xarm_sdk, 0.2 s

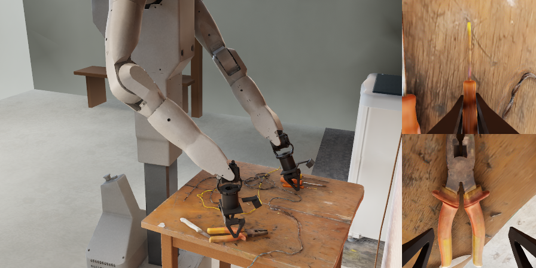R 455 -428 46, 8 6 -99, 44 -90 -2, 88. L 623 11 17, 42 -9 -90, -4 -100 8, 14. Base. Camera 784 -1745 886, -30 89 -34, 95 32 0
right.set_servo_cartesian([454.9, -427.6, 46.2, -179.0, -5.7, 25.7])
right.set_gripper_position(836)
left.set_servo_cartesian([622.5, 10.6, 17.0, 175.0, -24.7, -0.4])
left.set_gripper_position(136)
base.move(0.0, 0.0, 0.0)

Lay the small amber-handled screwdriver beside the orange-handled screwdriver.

right.set_servo_cartesian([445.0, -423.7, 32.2, -178.5, -4.9, 24.8])
right.set_gripper_position(848)
left.set_gripper_position(0)
